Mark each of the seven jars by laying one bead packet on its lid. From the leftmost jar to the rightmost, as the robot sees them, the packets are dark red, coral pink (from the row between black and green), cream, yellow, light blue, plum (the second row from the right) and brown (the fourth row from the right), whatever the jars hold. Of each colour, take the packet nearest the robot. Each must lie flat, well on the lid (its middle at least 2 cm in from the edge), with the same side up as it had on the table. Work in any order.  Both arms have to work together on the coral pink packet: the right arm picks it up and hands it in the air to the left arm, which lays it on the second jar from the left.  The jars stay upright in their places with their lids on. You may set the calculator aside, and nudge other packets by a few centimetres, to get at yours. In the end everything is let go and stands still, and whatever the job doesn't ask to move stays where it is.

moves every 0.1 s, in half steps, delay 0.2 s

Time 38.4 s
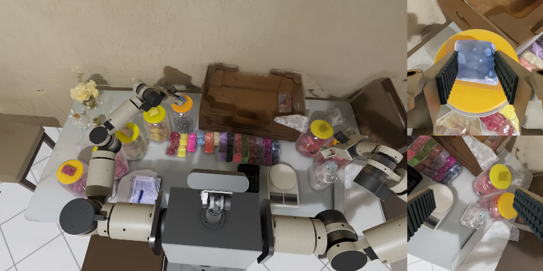C559 R627708368505582557583465543076e669660283 L478761461548577543566501425036e405715375

L498508500
L500506500
L500504500500500500517
L500502500500500500517
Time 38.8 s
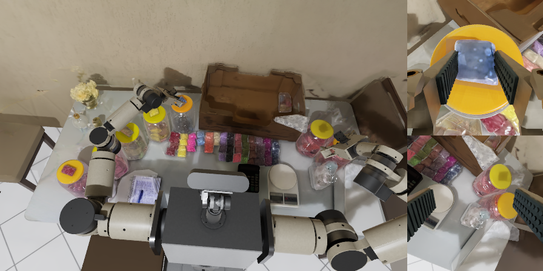C559 R627708368505582557583465543076e669660283 L478763461548577543566501425036e405716375

L500502500500500500514
hold
hold
hold
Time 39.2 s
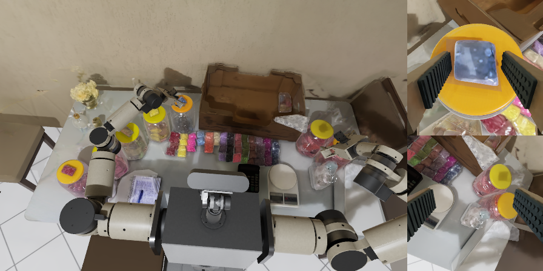C559 R627708368505582557583465543076e669660283 L478764461548577543566501425052e405716375

hold
L500490500500500500506
L500480500500500500506
L500476500
L500476500
L502476500
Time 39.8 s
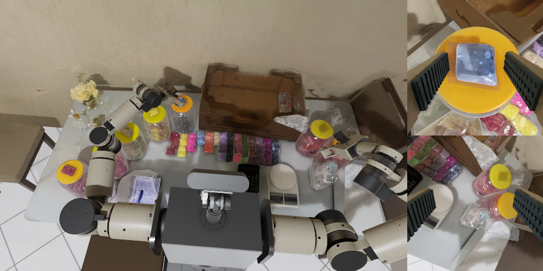C559 R627708368505582557583465543076e669660283 L477760461548577543566501425057e405715375

L502476500
L500486500
hold
hold
